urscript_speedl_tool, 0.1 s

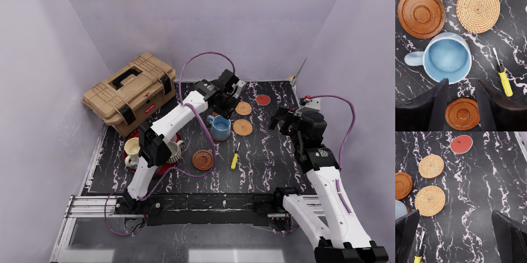R 335 609 411, 14 36 92, 97 15 -20, 91. L 109 657 479, 43 82 38, 75 -9 -66, 32. Camera 852, -2 86 51, 100 3 0

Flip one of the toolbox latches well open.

speedl(in_tool([0.000, 0.000, 0.000, 0.00, 0.00, 0.00]), a=5) # right
rq_move(1) # right
speedl(in_tool([0.073, -0.221, -0.162, -0.02, 0.34, 0.03]), a=5) # left
rq_move(165) # left
